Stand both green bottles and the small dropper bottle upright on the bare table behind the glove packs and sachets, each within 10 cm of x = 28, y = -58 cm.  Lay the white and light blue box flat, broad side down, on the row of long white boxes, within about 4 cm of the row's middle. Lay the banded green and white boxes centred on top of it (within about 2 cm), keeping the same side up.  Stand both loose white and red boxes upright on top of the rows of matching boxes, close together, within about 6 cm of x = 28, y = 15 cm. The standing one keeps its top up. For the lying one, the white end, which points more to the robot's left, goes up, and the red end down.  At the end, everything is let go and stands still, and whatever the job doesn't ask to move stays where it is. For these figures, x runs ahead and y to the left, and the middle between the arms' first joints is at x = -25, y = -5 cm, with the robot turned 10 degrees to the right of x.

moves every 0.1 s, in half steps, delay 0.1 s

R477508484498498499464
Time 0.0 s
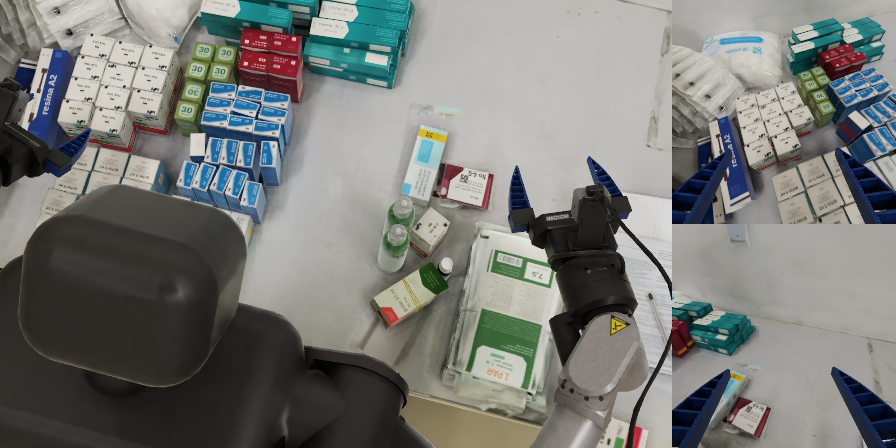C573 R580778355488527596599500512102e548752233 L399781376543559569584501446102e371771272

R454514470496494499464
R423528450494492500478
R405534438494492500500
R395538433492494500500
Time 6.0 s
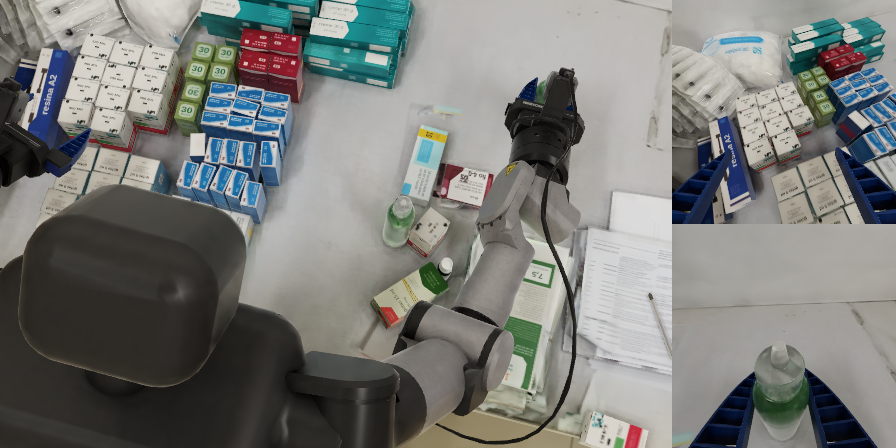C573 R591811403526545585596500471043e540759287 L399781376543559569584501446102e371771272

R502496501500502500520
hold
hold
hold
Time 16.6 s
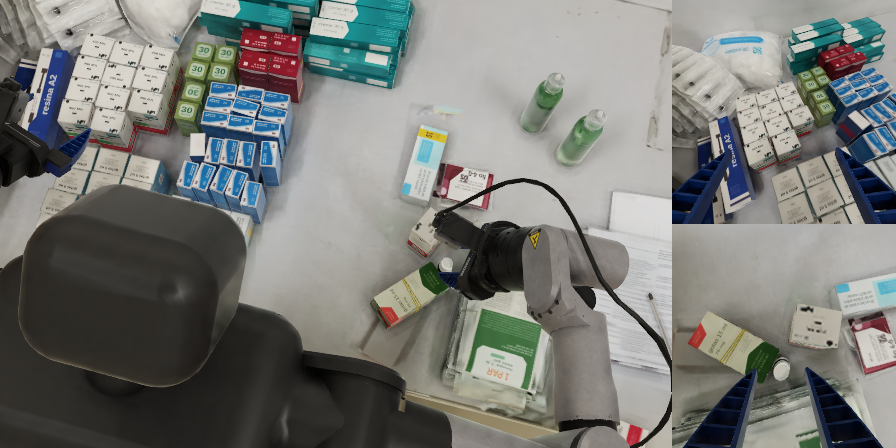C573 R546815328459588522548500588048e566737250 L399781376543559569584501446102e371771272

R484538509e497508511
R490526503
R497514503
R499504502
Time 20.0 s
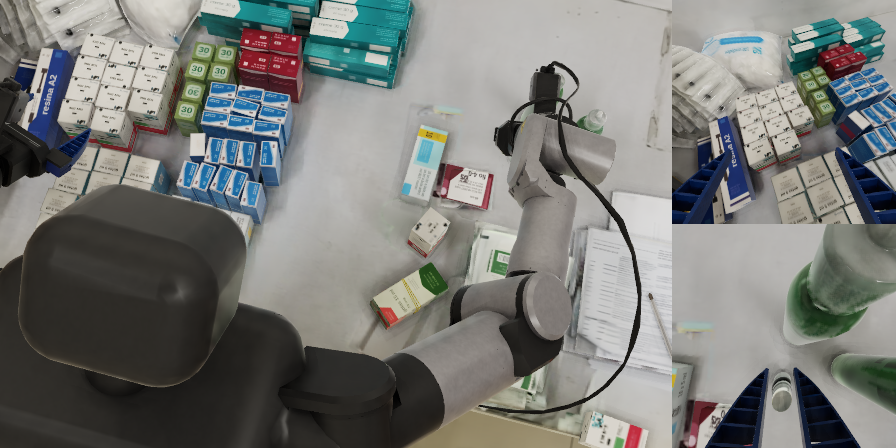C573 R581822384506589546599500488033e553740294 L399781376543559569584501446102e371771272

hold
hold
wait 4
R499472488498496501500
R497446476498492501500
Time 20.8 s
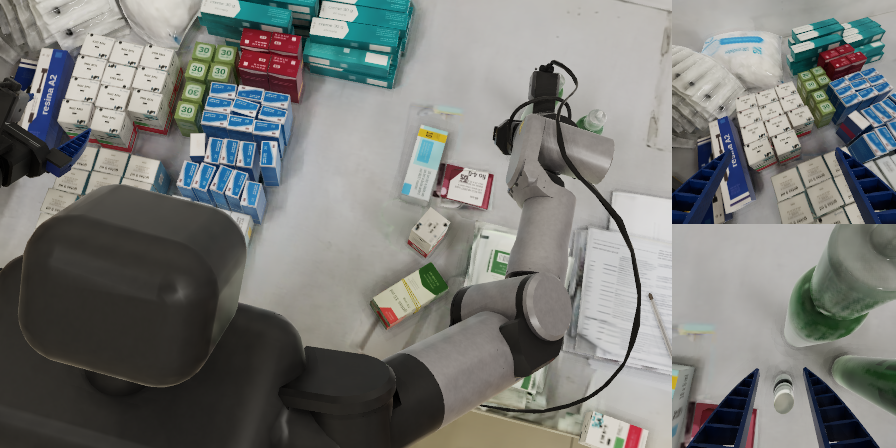C573 R580821384506589546599500488044e554740293 L399781376543559569584501446102e371771272

R503434466494482500500
R501438454490472501500
R510452426489466499500
R518470399489462499500
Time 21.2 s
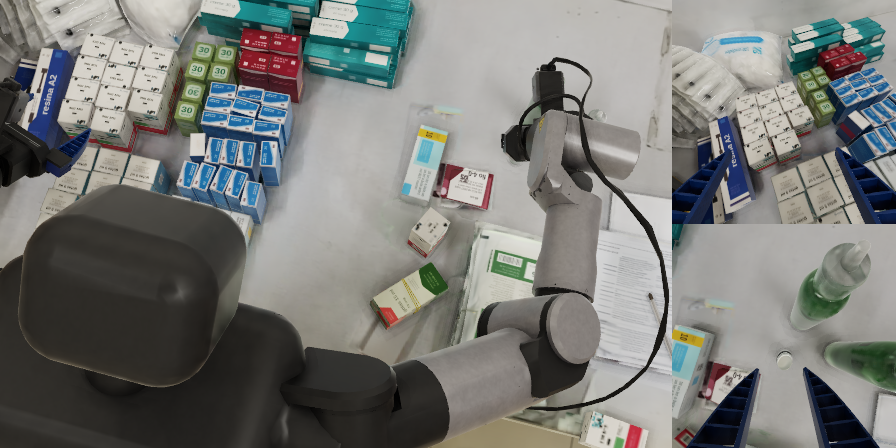C573 R580810376498591541600500505044e561735286 L399781376543559569584501446102e371771272

R526490374489464497500
R527492371491466496500
R525500364489466497500
R525500366488466495500
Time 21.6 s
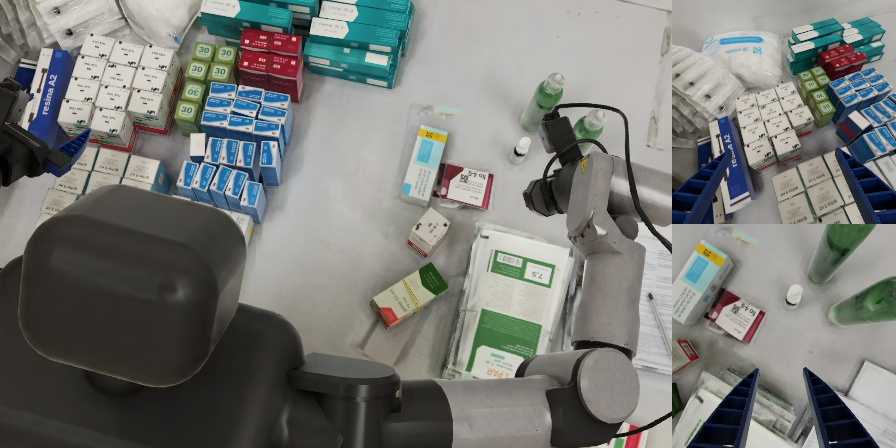C573 R584807351489594533595500532044e568730269 L399781376543559569584501446102e371771272

R525504366486466494529
R526504367486466494529e515444431
R526506367485466492517e510438435
R529510364484464488500
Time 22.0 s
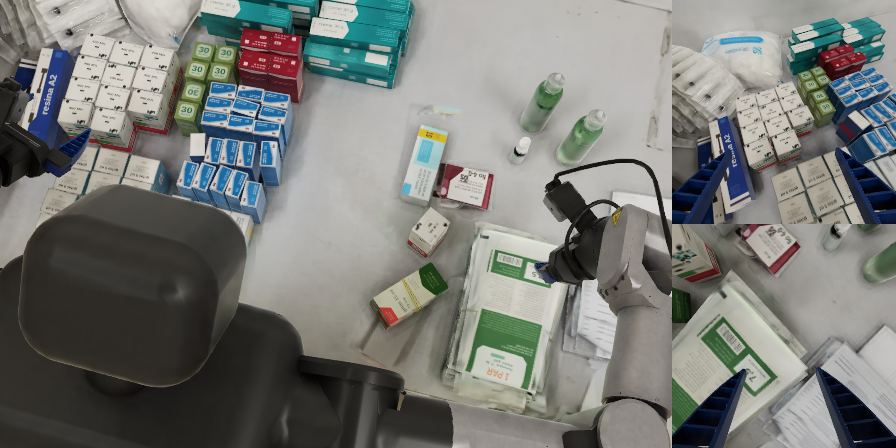C573 R588807325486597522583500556072e572721254 L399781376543559569584501446102e371771272

R524516368484464488500
R524518368486466487500
R523522370486464487500
R524526368485464486500
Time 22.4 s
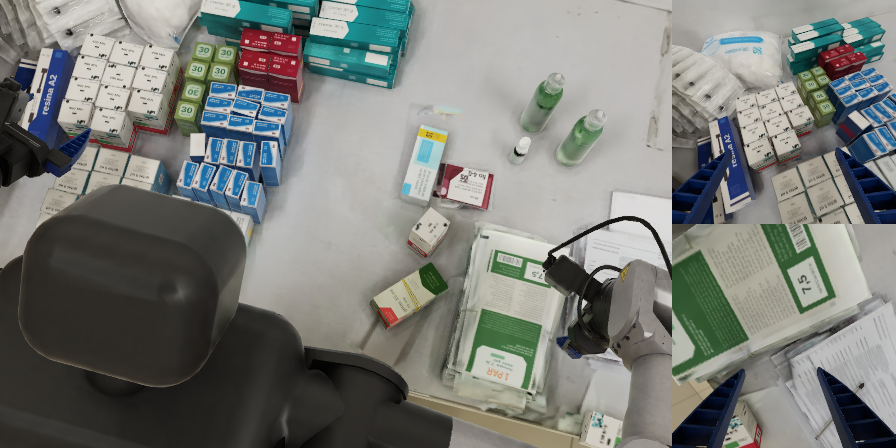C573 R594810299491599509564499577073e571711242 L399781376543559569584501446102e371771272

R524532370487466485500
R524534368487466485500
R517532389492472486500
R513528409495478489500
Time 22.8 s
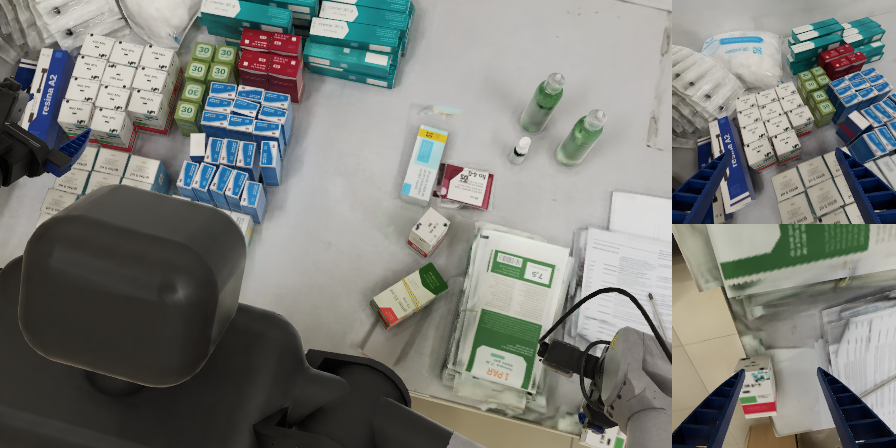C573 R599817274502600500542499591073e568705232 L399781376543559569584501446102e371771272

R506514450496488495500
R501504483
R501498504
R501498504
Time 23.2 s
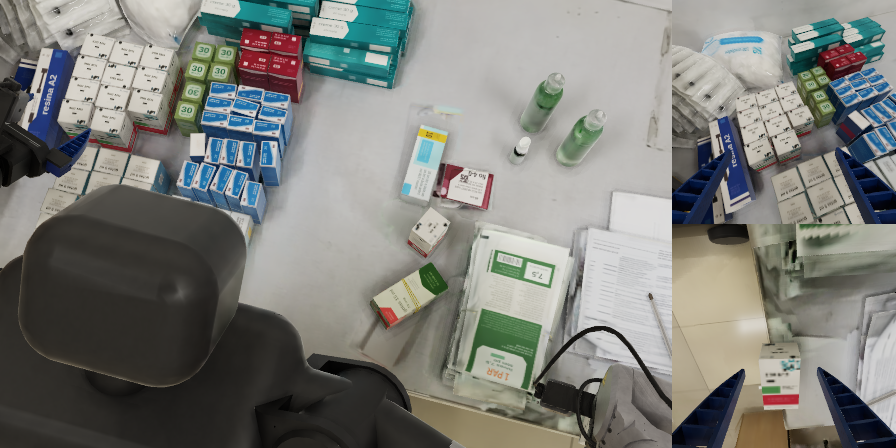C573 R600820265505600498535500594073e566704227 L399781376543559569584501446102e371771272

R501498504
R501498504
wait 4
R506526492
R510552485
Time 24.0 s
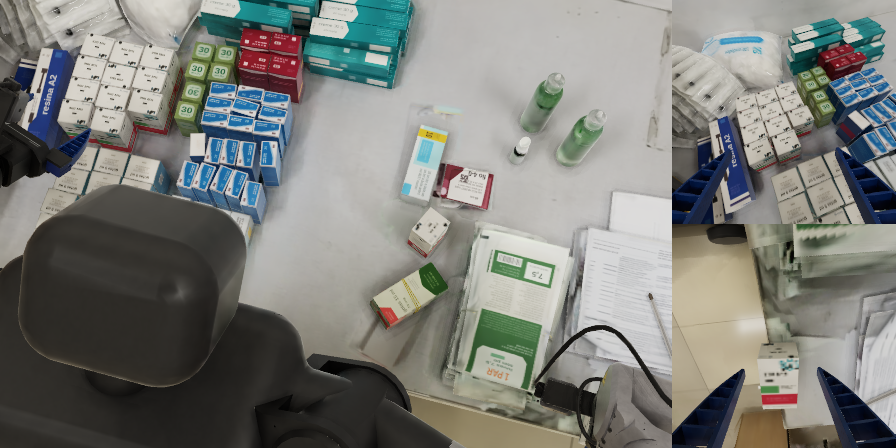C573 R601820265506600498535500594073e566705227 L399781376543559569584501446102e371771272

R506564486
R503560497501502502500
R501544504
R501530502
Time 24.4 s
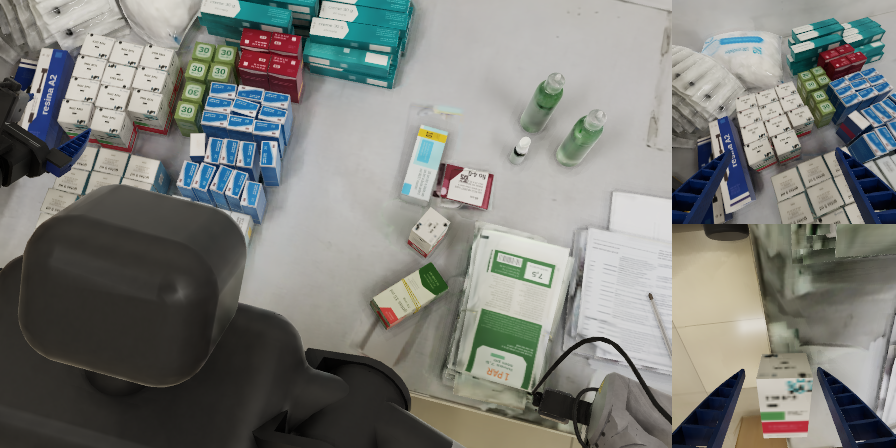C573 R602831263505600498535500594073e566714228 L399781376543559569584501446102e371771272

R500516500
R499506498
R500502500500500500460
R499502498500502500460
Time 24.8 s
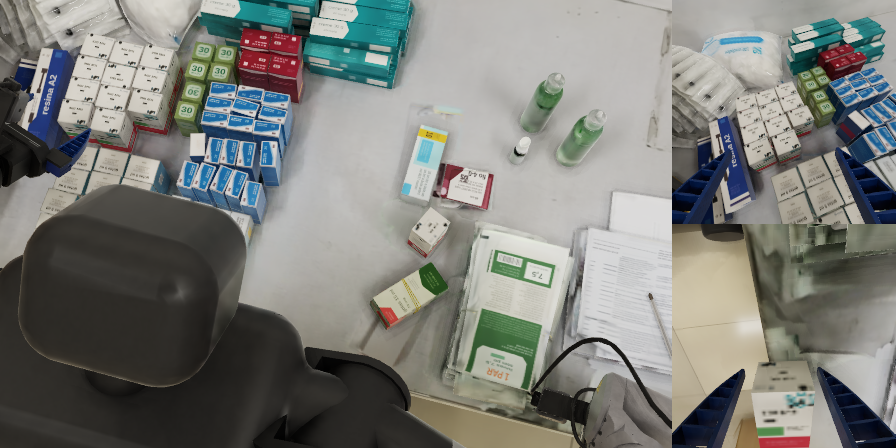C573 R602834263505600498535500594066e566717229 L399781376543559569584501446102e371771272

R499502498500502500460
R499502498500500500460
R499502498500500500460
R499502498500500500460
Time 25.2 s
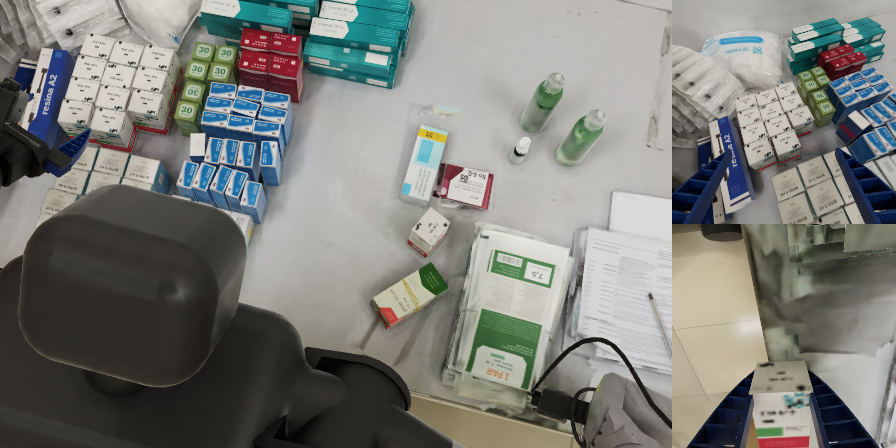C573 R602834263505600498536500593044e566717229 L399781376543559569584501446102e371771272

R496476501501500502490
R495448506501500504490
R485416521503498512490 Le466480489
R472402531506498519490 Le454474486
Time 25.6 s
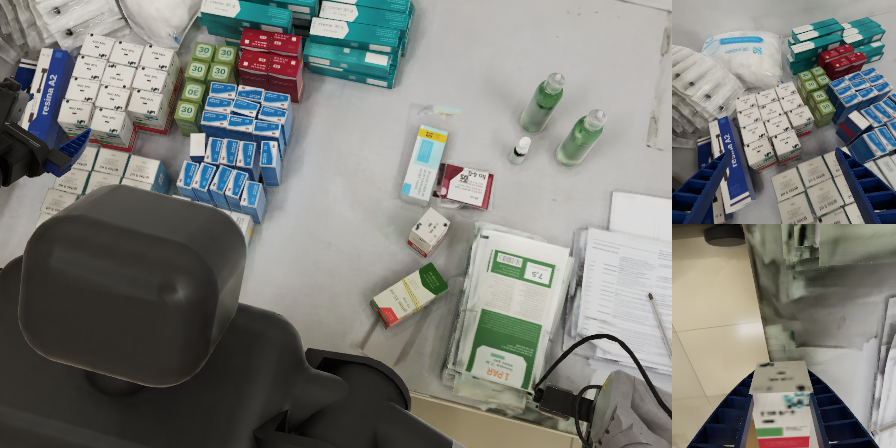C573 R601827265502600500536500593044e566712228 L399781377543558569585501447102e371771271

R452410549509496524490 L520506496503508503500
R433426561510496528490 L542504502507512504500
R417438572513496530490 L564502506514516504500e489494497
R413446580513494532490 L578500504518520503500e489494497
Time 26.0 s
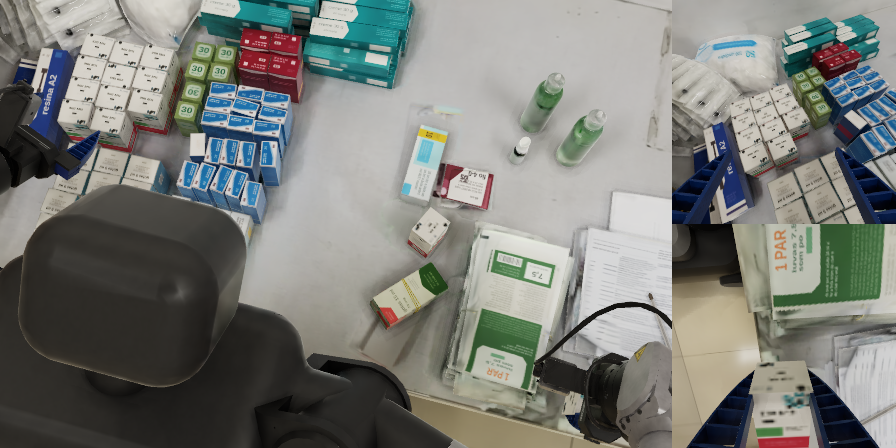C573 R589810275482598506534500594044e567704229 L404781377545557569581506442102e368769270

R405454582511494532490 L584508494518524503480
R406458586511494532490 L586508494517526501480
R401460581511494532490 L582508489518526497488
R400464579513496532490 L578504483521526494500
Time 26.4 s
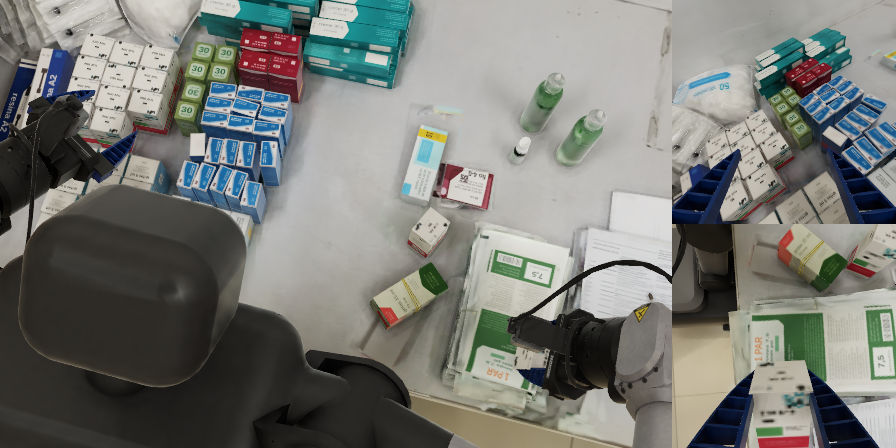C573 R569801291459590513531500595044e568705233 L421782377556548568569518430084e369769269

R396466578512496534490 L566506468517526487500e463474480
R395468576512496534490 L553506460513528482500e447466482
R393472577512496534490 L537508454509530481500
R390474574512496534490e505548538 L530506454504528478500
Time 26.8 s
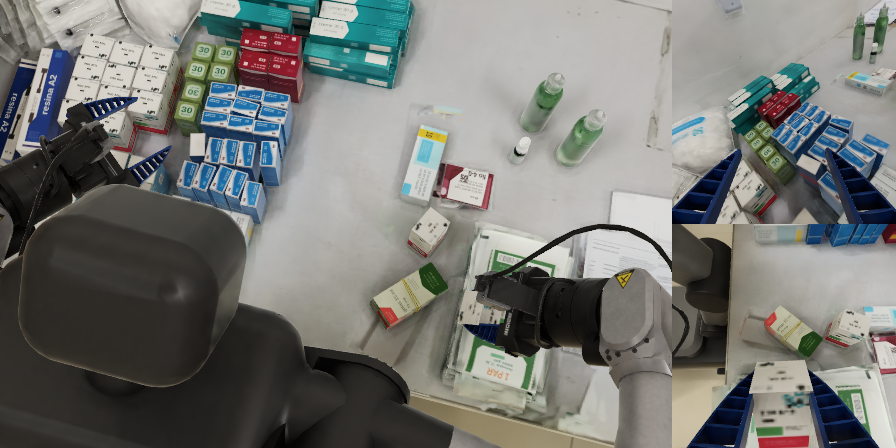C573 R548795307439577519529499596044e570712238 L435780371574532560555524420083e365767268

R388474574512498534490e501554539 L527508459496530480500
R388476574510498535490 L529508464491534484500
R384474573510496535490 L533504476489536491500
R386472573510496535490 L532504482486536496500
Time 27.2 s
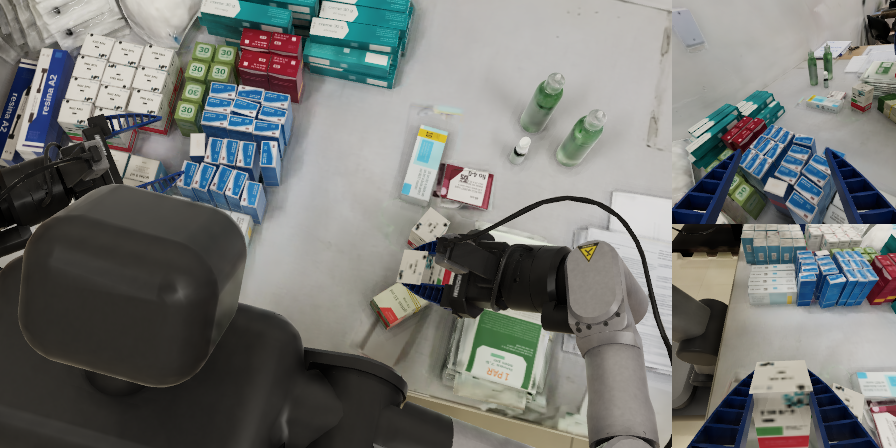C573 R526790321422558523528499596044e570724246 L442780363590521538535518408083e360765274

R388470572510496535490 L533502486486536502500
R390470572510498535490 L533504490485536504500
R390468574510496535490 L536504494485536506500
R388466572508496533490 L536506496484534509500
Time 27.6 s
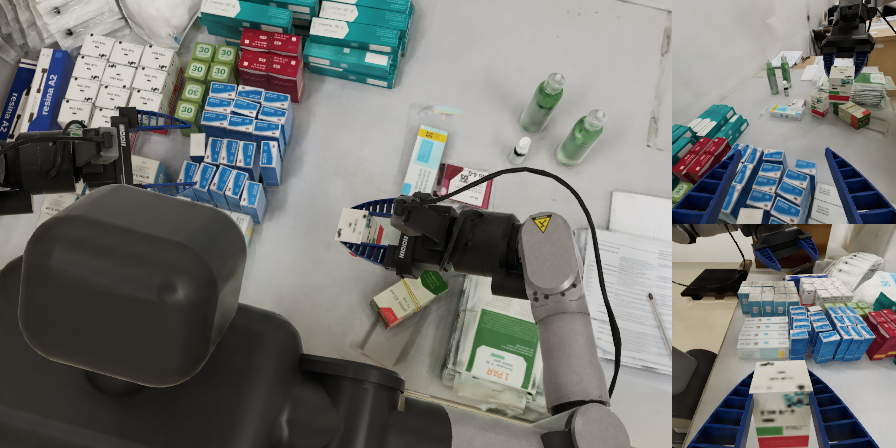C573 R503785336410536524526499597044e564740256 L450779359597522509507511401083e358765292

R389464570508496533490 L544508493484534511500
R391464569508494533490 L552512493487532512500
R405468561506494527490 L562520492491520511500
R418468553505496524490 L566528491494510508500
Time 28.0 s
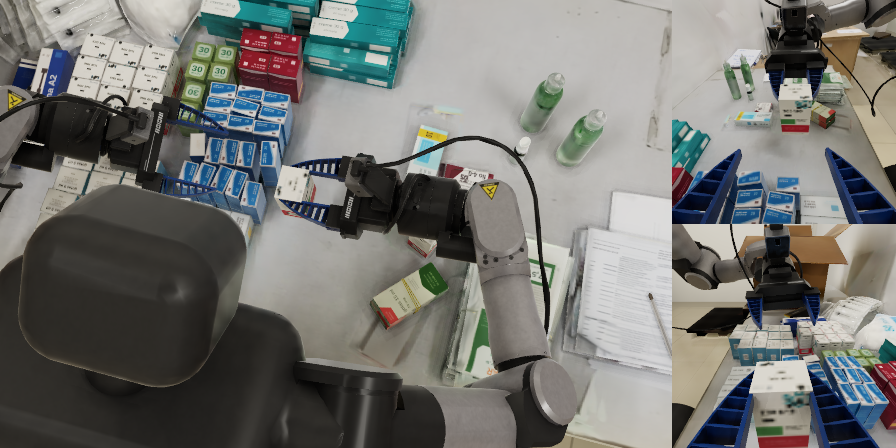C573 R481779350403513522523500597044e555752270 L461779357595528483481504402083e363764311

R455482530502498514490 L557530489493502504500
R484494509 L548528494495496504500
L534528496495494504500
L524524497495494504500
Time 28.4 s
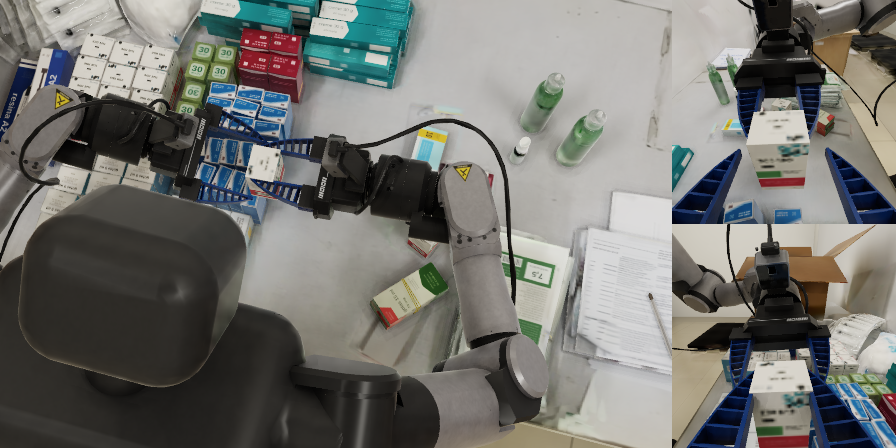C573 R473776355402505521521500598044e549756276 L474782354593528478476503403083e371766316

L513522502495494504500
Re509492502 L507518502495496504500
Re509492502 L499518504495494506500
L495516506495494506500
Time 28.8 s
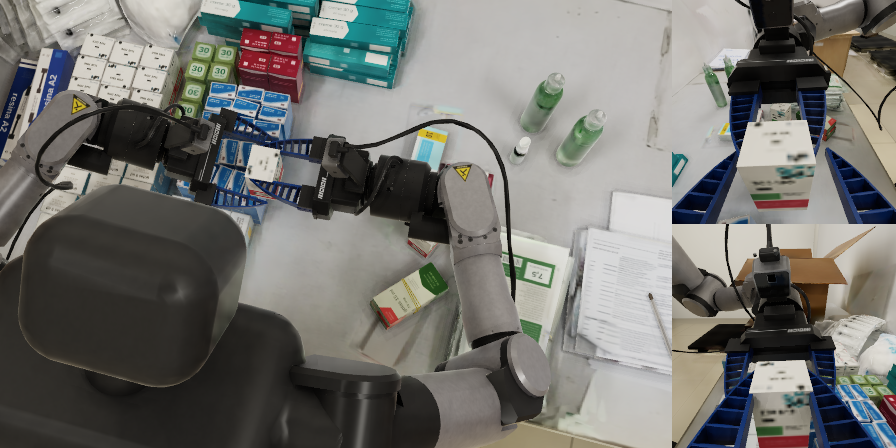C573 R473776355402505521521500598044e549756276 L478783353593528478476502403083e374767316

L493514504495494504460
L491516505495494504460
L492516507495494504460
L491516505495496504460
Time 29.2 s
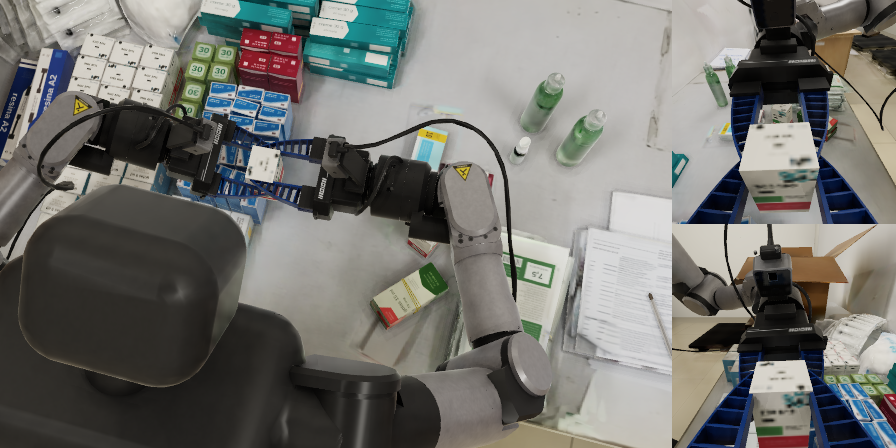C573 R473776354402505521521500598044e550755277 L479783353593528478477502403050e374767316

R503496503 L491514505497496503460
R503496503 L493512504499498502460
R503496503 L493510504499498504460
R502496501 L493510504
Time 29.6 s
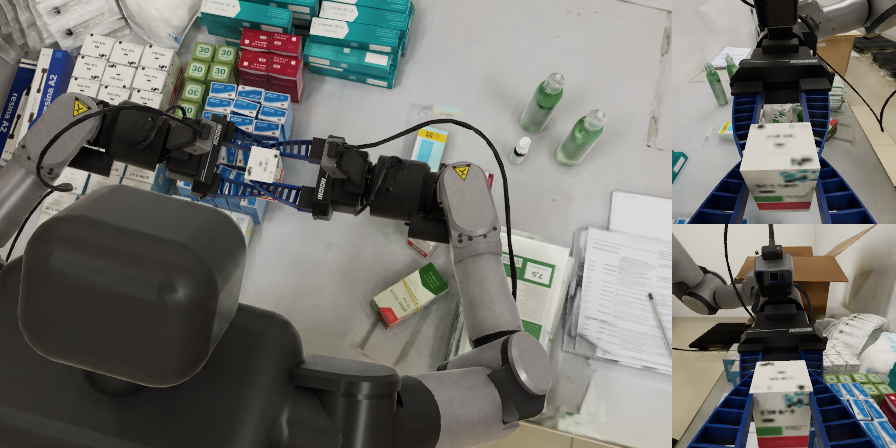C573 R473776354402505521521500598044e550755277 L479784353594528479478501403050e373767316

R503496503 L493510504
R503496503 L493510504
R503496503 L493510504
R503496503500502500531 L493510504
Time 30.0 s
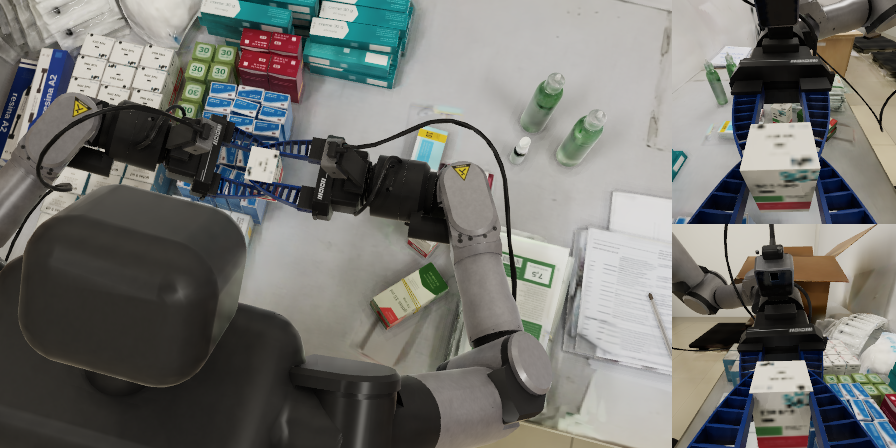C573 R473776354402505521521500598044e550755277 L479784353594528479478501402050e373767316

R503496503500502500531 L493510504
R504498501500500500525 L495510504
R503504495500498500506
R529502492499500498500 L474500505499492498490
